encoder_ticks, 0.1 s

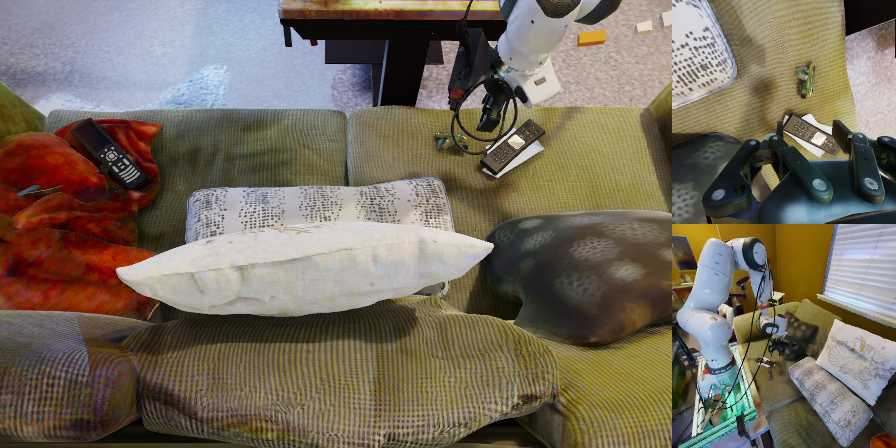R joints 30 35 -4 -145 36 168 -83, 338 131 216, -18 1 -98, -94 29 17, 61. Camera 982 -187 982, -45 0 -89, 0 100 0
2388,2441,2002,400,2458,3961,1104,61

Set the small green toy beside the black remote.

done
